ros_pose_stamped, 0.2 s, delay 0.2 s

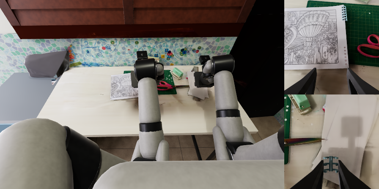R 594 -228 73, 57 0 -82, 0 -100 0, 22. L 558 57 123, 67 7 -74, 10 -99 0, 45. Base. Camera 62 60 542, 70 0 -71, -1 -100 -1
right_pose: {position: {x: 0.5942, y: -0.2276, z: 0.0726}, orientation: {x: 0.955, y: 0.001, z: 0.297, w: 0.001}}
right_gripper: {position: 0.0216}
left_pose: {position: {x: 0.5575, y: 0.0568, z: 0.1233}, orientation: {x: -0.932, y: -0.048, z: -0.360, w: 0.019}}
left_gripper: {position: 0.0446}
base: {forward: 0.0000, left: 0.0000, turn_left: 0.000}

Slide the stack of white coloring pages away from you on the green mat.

right_pose: {position: {x: 0.5941, y: -0.2277, z: 0.0726}, orientation: {x: 0.955, y: 0.000, z: 0.297, w: 0.002}}
right_gripper: {position: 0.0168}
left_pose: {position: {x: 0.5575, y: 0.0569, z: 0.1232}, orientation: {x: -0.932, y: -0.048, z: -0.359, w: 0.019}}
left_gripper: {position: 0.0453}
base: {forward: 0.0192, left: -0.0023, turn_left: 0.000}
